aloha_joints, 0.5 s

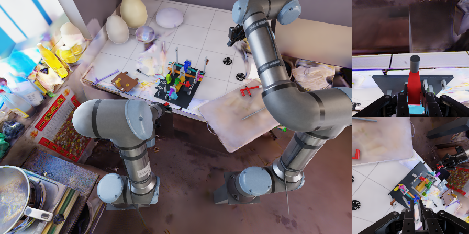R joints -84 -107 -63 -98 114 -194, 620 -270 407, -1 41 -91, -34 86 39, 12. L joints -94 -111 -144 27 75 198, 485 74 67, 62 -30 -72, 46 89 2, 25. Camera -122 18 1068, 47 0 -89, -4 -100 -2
[-1.636, -1.931, -2.515, 0.463, 1.306, 3.451, 0.29, -1.467, -1.873, -1.096, -1.705, 1.993, -3.381, 0.14]

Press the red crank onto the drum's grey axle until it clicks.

[-1.651, -1.955, -2.471, 0.453, 1.312, 3.435, 0.00, -1.467, -1.873, -1.096, -1.705, 1.993, -3.381, 0.14]
